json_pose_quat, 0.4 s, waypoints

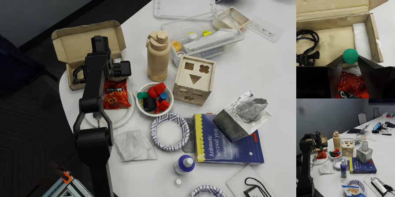R 391 433 60, 31 35 -88, 74 -67 0, 28. Camera 156 3 761, 32 29 -90, 66 -75 0
{"arm": {"position": [0.391, 0.433, 0.060], "rotation": [0.100, -0.887, -0.393, -0.220], "gripper": 0.028}}

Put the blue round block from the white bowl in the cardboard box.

{"arm": {"position": [0.390, 0.434, 0.060], "rotation": [0.100, -0.887, -0.393, -0.221], "gripper": 0.040}}
